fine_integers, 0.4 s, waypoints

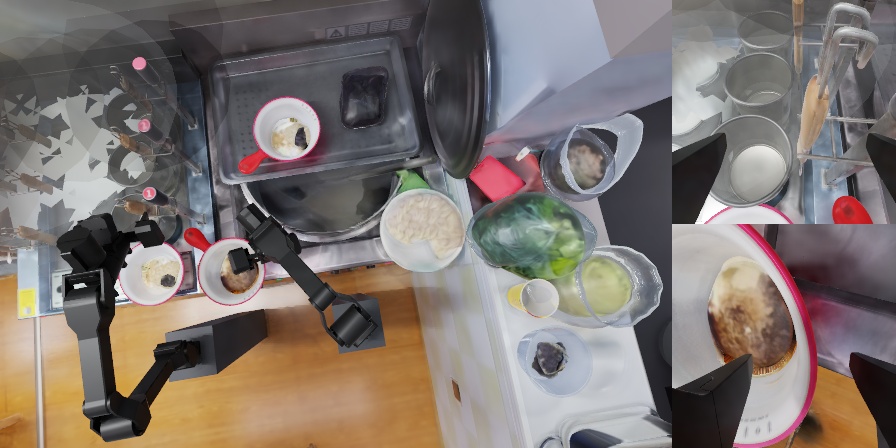R 229 -7 98, -13 38 -92, 18 -90 -40, 60. L 354 259 281, 77 3 -64, 3 -100 0, 85. Camera 128 -202 1146, 16 -3 -99, -16 -99 0
22942,-672,9821,-27224,-2880,1309,6046,35364,25930,28110,-28300,-439,-13253,8545

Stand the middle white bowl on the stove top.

22822,161,8011,-27250,-2857,1474,6021,35366,25954,28085,-28285,-429,-13243,8547
